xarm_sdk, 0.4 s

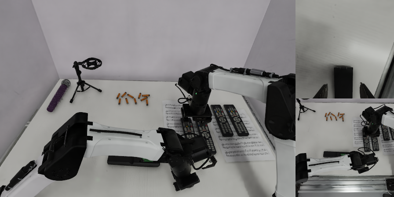R 336 -184 93, 4 -1 -100, -4 100 -1, 62. L 130 -137 41, 11 -34 -93, -95 -30 0, 46. Camera -176 7 670, 76 0 -65, 1 -100 2
right.set_servo_cartesian([336.1, -184.3, 93.2, -179.5, 2.2, -177.8])
right.set_gripper_position(561)
left.set_servo_cartesian([129.7, -137.3, 41.2, 180.0, -20.8, -72.7])
left.set_gripper_position(417)

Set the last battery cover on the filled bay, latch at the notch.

right.set_servo_cartesian([336.1, -184.2, 93.0, -179.5, 2.2, -177.9])
right.set_gripper_position(559)
left.set_servo_cartesian([130.2, -137.9, 13.2, 180.4, -19.1, -73.3])
left.set_gripper_position(419)
